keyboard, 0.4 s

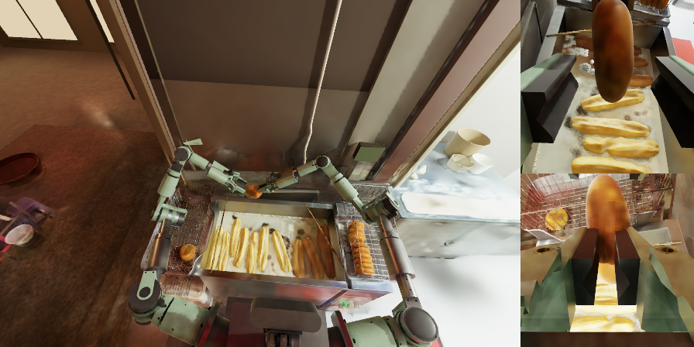R 24 845 632, -83 56 -5, 8 21 98, 10. L -66 840 638, 82 54 -17, -7 -21 -98, 47. Camera 1357, 2 75 66, 100 -2 0

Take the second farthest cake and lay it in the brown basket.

R> x5 L> d10 f7 s2
